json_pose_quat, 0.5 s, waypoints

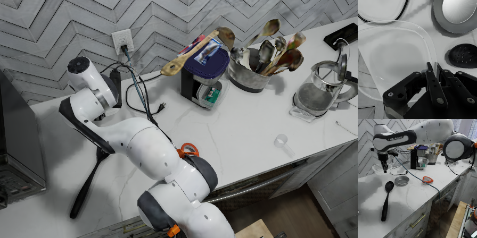R 759 132 113, 10 -5 -99, -93 36 -11, 12. Camera 68 146 1138, 44 -23 -87, -46 -89 0
{"arm": {"position": [0.759, 0.132, 0.113], "rotation": [0.028, -0.563, 0.824, -0.047], "gripper": 0.012}}

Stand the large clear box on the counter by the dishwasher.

{"arm": {"position": [0.728, 0.131, 0.127], "rotation": [0.028, -0.565, 0.824, -0.043], "gripper": 0.000}}
